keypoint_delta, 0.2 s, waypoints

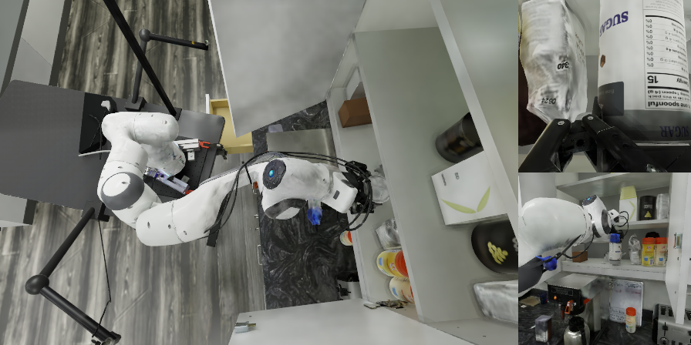R 326 735 185, 86 51 2, -2 0 100, 71. Camera 1421, 0 95 31, 100 0 0

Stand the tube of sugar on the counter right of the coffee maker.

R502499498500498540501499460
